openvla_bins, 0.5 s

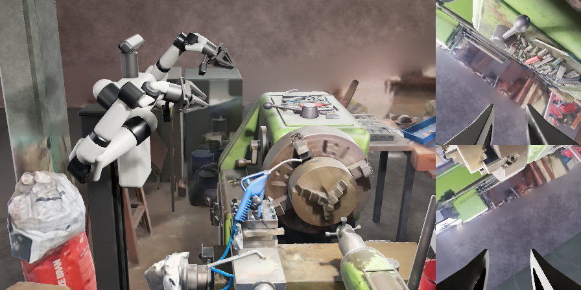R -45 -138 1576, 87 19 46, -17 -76 63, 36. L 56 -326 2043, 82 55 14, -29 20 93, 26. Camera 610, 0 -94 -34

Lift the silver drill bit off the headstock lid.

141 148 153 169 72 113 100 163 135 147 87 83 147 74
